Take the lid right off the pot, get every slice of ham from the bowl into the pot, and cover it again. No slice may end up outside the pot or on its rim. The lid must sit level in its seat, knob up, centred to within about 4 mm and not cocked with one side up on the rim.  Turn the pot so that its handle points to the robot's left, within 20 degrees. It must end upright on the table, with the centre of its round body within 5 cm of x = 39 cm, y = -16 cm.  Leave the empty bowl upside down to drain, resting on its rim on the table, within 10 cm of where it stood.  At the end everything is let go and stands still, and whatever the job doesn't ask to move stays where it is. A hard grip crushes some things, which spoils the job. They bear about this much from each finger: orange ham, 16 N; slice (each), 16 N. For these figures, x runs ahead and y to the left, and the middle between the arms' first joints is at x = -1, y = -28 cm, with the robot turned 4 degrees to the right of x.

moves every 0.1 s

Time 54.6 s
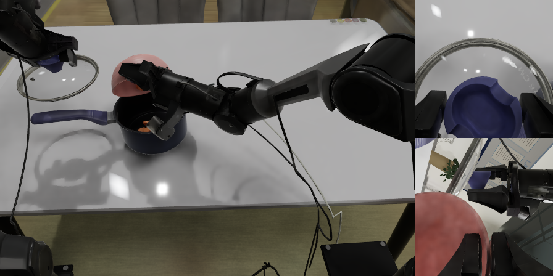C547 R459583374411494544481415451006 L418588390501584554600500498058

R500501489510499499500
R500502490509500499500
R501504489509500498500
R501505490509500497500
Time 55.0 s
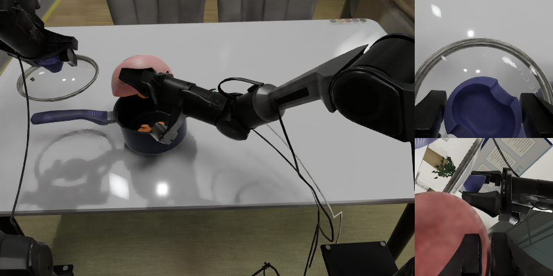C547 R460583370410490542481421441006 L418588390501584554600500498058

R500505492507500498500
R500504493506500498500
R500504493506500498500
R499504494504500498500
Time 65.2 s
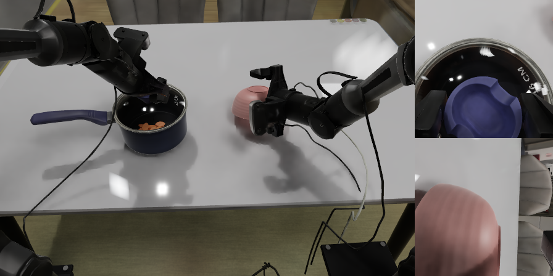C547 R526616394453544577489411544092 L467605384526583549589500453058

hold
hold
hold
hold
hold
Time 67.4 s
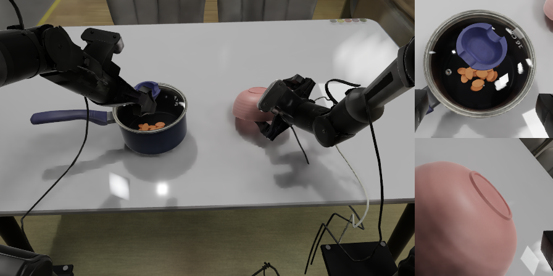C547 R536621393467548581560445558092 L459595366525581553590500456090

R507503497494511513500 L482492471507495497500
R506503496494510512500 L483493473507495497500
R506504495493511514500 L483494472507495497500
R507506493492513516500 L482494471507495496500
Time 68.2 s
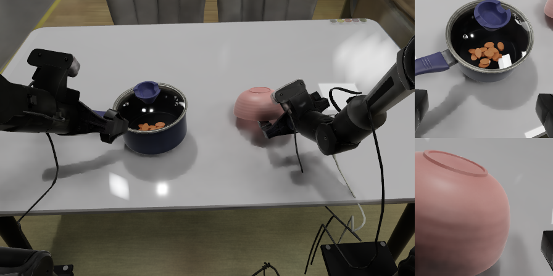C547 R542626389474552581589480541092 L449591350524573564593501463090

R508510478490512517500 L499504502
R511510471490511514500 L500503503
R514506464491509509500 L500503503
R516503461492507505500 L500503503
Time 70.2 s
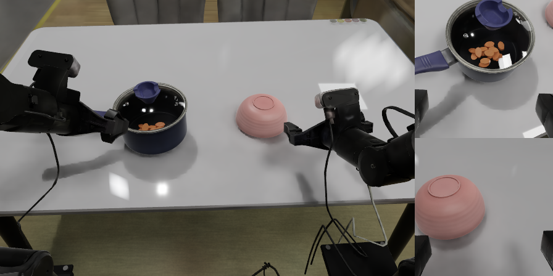C547 R552612367480548585597501523092 L449591350525573564593500464090

R498509495496498497500
R498510495496498497500
R499510496496498497500
R499510496496498497500
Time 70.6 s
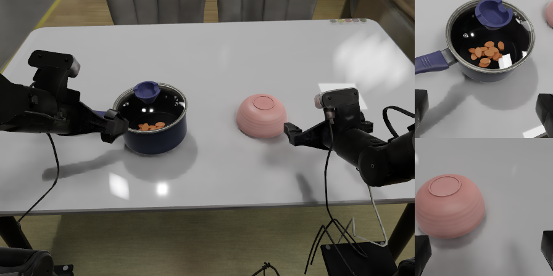C547 R552612367480549585597500523092 L449591350525573564593500464090

R499509496497498498500
R499507497498499498500
R499505498
R499503499
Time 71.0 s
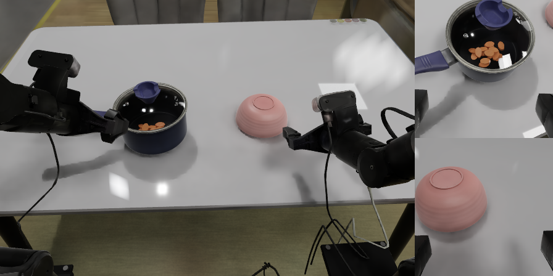C547 R552614366479551583597499525092 L449591350525573564593500464090

hold
hold
hold
hold
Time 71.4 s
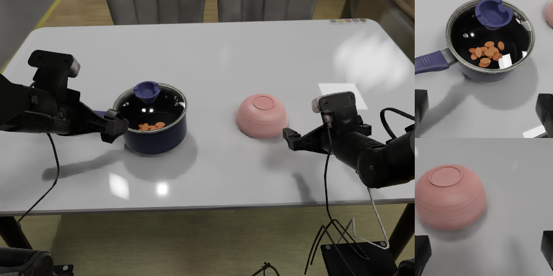C547 R552615366479552583597499525092 L449591350525573564593500464090

hold
hold
hold
hold
hold
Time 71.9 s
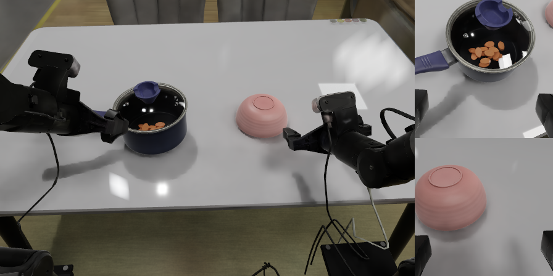C547 R552615366480552583597499525092 L449591350525573564593500464090

hold
hold
hold
hold
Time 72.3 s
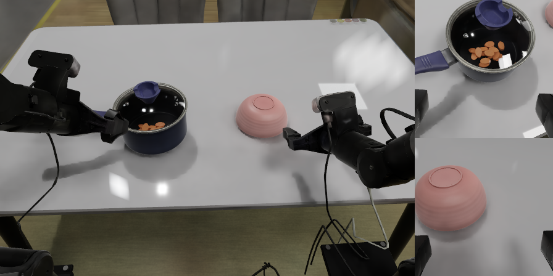C547 R552615366480551583597499525092 L449591350525573564593500464090

hold
hold
hold
hold
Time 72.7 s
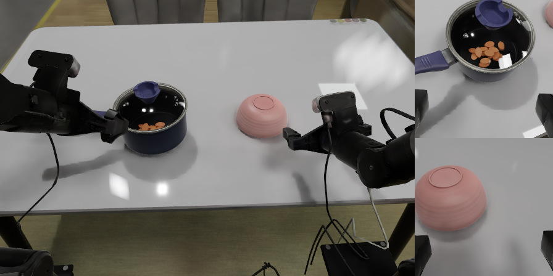C547 R552615366480551583597499525092 L449591350525573564593500464090

done
